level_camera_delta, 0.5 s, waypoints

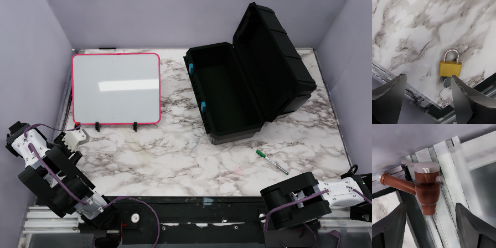R 584 903 179, 67 71 -18, -32 6 -94, 61. L -418 890 336, 25 93 27, 68 3 -73, 59. Camera 956, 0 88 48, 100 0 0

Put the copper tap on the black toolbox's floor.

R506507503502499498499 L512508468496501497501
